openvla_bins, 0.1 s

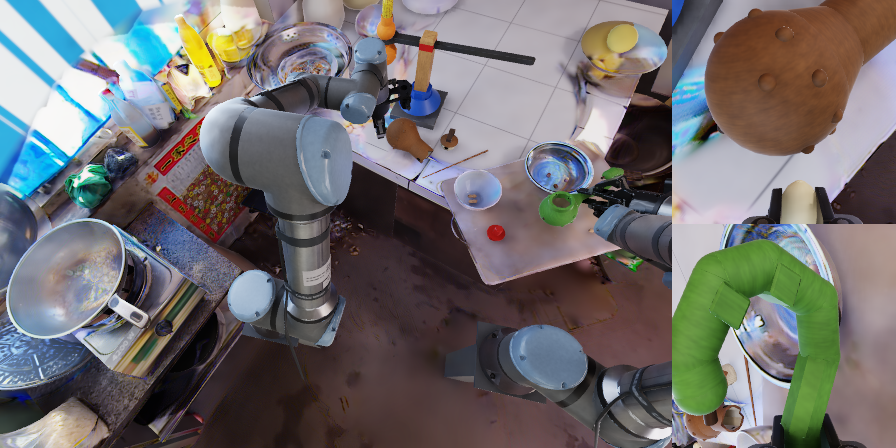R 644 -74 885, -43 -29 86, 27 86 42, 24. L 139 -291 1081, 19 37 91, 12 91 -40, 22. Camera 973, -11 -41 -91

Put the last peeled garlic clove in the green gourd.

128 128 128 128 128 128 1 128 128 128 128 127 128 0
